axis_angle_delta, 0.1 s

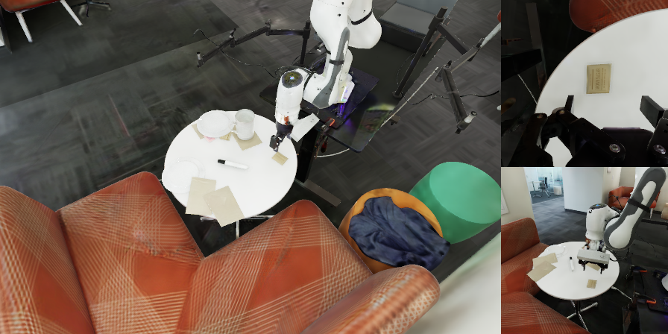R 432 22 104, 0 0 -100, 100 -4 0, 84. Camera 1084 396 1027, -43 -36 -83, -64 77 -1

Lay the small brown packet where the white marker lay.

position: 0.0 -0.1 0.0; rotation: -0.04 -0.70 -0.71 0.2
